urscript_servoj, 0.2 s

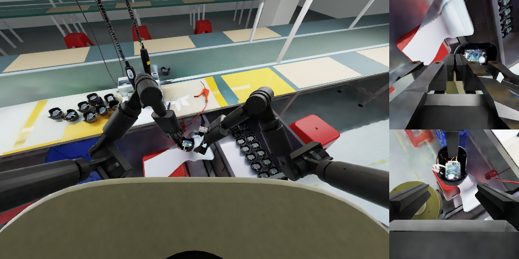R joints -54 92 61 -100 39 105 -29, 448 -14 123, 12 49 -86, 97 -23 1, 78. L joints -128 -108 135 -90 -28 117 -50, 470 85 106, -3 -21 -98, -22 -95 21, 3. Torso joints 75. Base. Camera 117 0 686, 59 0 -81, 0 -100 0
servoj([-0.9380, 1.5986, 1.0646, -1.7392, 0.6853, 1.8376, -0.5071]) # right
rq_move(0) # right
servoj([-2.2334, -1.8861, 2.3576, -1.5655, -0.4905, 2.0465, -0.8654]) # left
rq_move(246) # left
set_torso([0.075])
set_base([0.000, 0.000, 0.0000])

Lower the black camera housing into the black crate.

rq_move(255) # left
set_base([0.001, -0.002, 0.0194])
